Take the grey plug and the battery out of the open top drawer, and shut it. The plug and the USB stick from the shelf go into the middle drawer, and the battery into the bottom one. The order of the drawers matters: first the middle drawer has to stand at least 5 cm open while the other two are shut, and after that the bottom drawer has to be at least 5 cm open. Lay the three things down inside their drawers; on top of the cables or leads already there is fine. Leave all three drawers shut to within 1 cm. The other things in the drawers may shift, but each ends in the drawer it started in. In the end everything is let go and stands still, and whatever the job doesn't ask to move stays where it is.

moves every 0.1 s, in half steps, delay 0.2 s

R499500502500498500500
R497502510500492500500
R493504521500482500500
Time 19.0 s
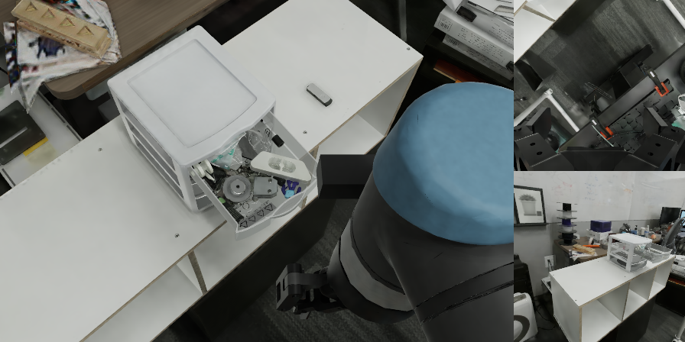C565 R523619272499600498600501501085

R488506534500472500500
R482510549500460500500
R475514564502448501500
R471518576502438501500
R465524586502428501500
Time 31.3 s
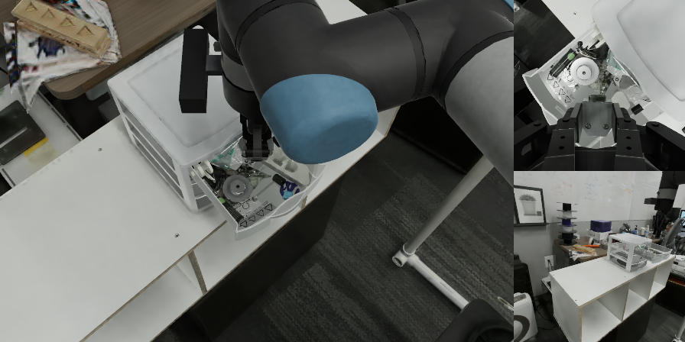C565 R500638330500600500499500600026

R414502670
R424508648
R446508605
R466508564
R481504533
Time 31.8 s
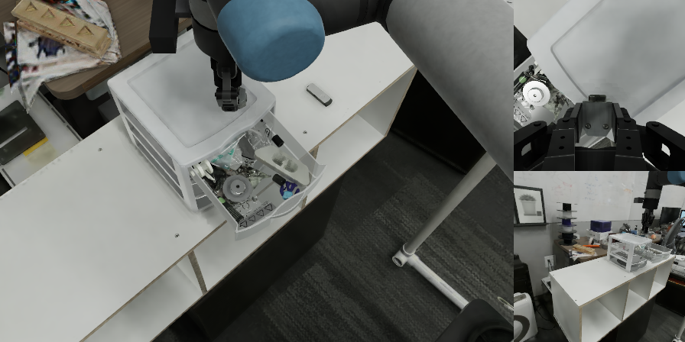C565 R490638350500600500499500600026

R491502516
R496502507
hold
hold
hold
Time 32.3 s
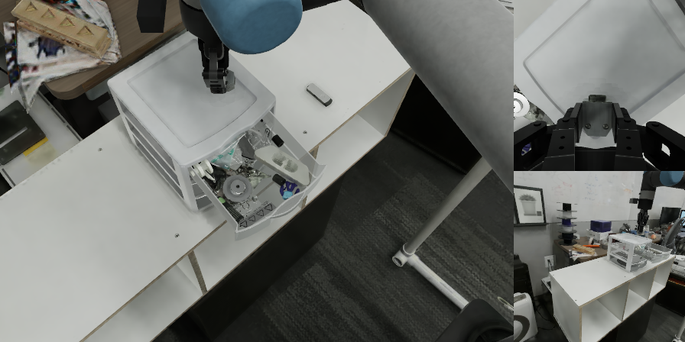C565 R487639356500600500499500600026

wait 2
R501514498
R501540498
R501554498
R501548498
R501536498
R500522500
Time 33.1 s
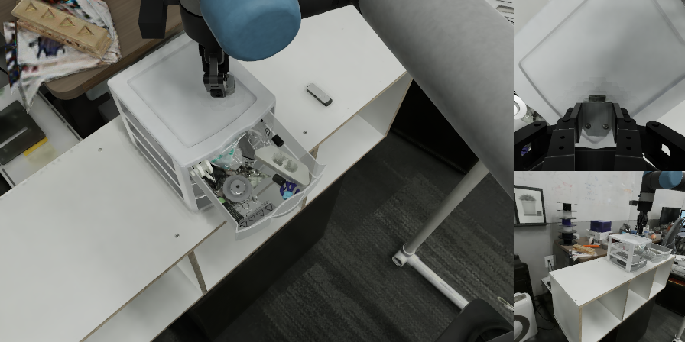C565 R487642356500600500499500600026

R500514500
R502508501
hold
hold
hold
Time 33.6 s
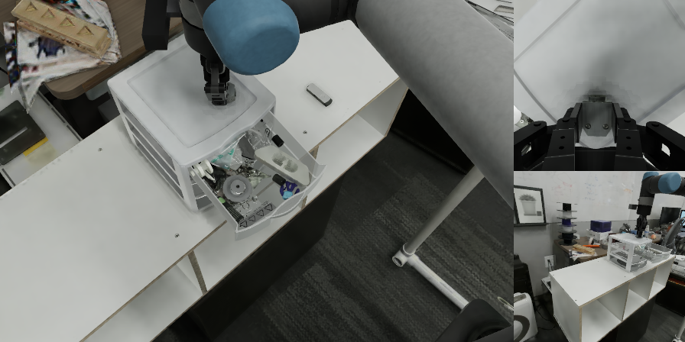C565 R487646356500600500499500600026

hold
R500498500498500499514
R500498500498500499512
R500498500498500499512
R500496500498500499512
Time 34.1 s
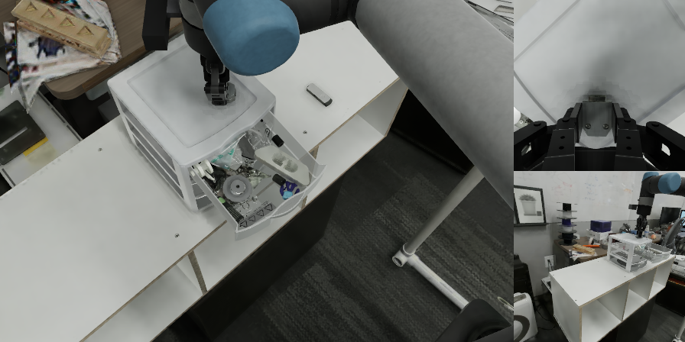C565 R487646356500600501499499600026

R500484500500488500507
R500470500499474502500
R500468500499470502500
R500458500500462504500
R502452501500456504500
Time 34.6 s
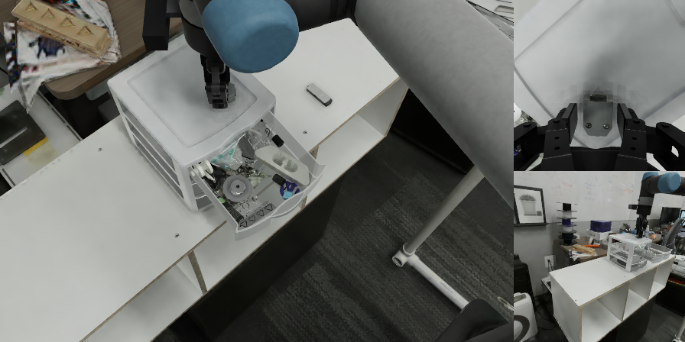C565 R487645356500600499494501600038

R501454503500462504500
R503460504501472503500
R503470504501482503500
R503476504502492501500
R503482502
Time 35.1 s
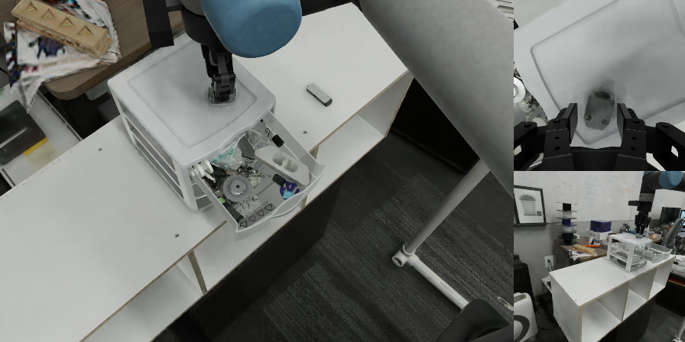C565 R487641356499600498475502597038

R503484502
R503486502
R503486502
R501490503
R502494501
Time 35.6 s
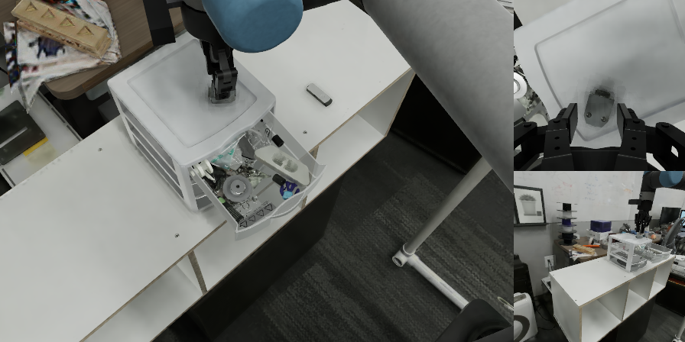C565 R487640356499600498473501596038

hold
hold
hold
hold
hold
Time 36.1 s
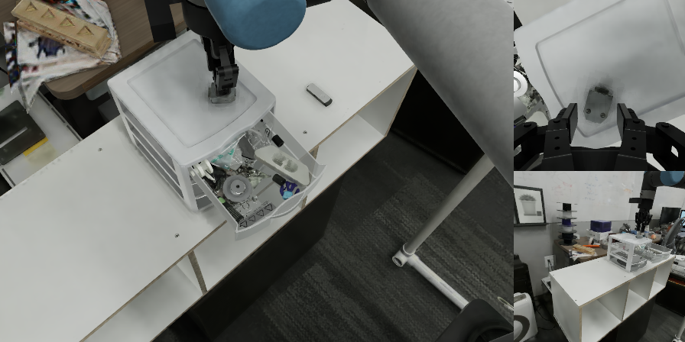C565 R487638356498600499473501596038

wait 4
R503504490500496500500
R516506468500488500500
R531510433499476502500
R551516393501462503500
R568526359501452503500
R577536334501446503500
R579542326501444503500
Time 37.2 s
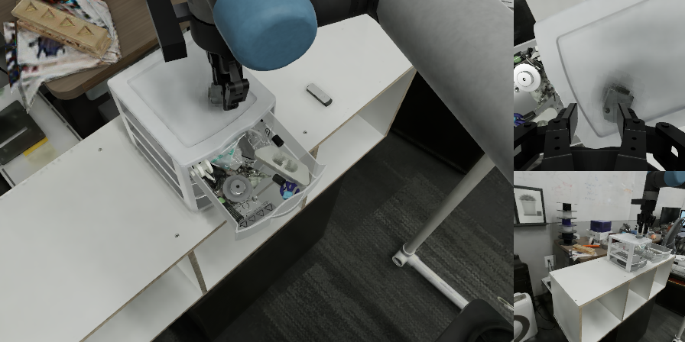C565 R490640349498600499465501594038

R571544336501448503500
R558538368499460502500
R539528410499472502500
R523516446499484502500
R511508472499492502500
